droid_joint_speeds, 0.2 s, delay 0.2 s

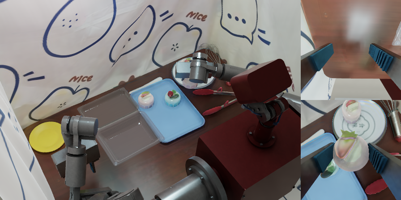R joints 160 -103 32 56 22 -104 -98, 539 -209 102, 41 -25 -87, -53 -85 -1, 59. L joints -122 -77 112 -115 -34 137 -39, 369 381 89, -1 -1 -100, 1 -100 1, 74. Camera -305 516 1274, 54 -34 -77, -53 -85 0

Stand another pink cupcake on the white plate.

[-0.16, 0.34, 0.41, 0.14, -0.27, 0.32, -0.82, 0.26, 0.00, 0.00, 0.00, 0.00, 0.00, 0.00, 0.00, 0.00]
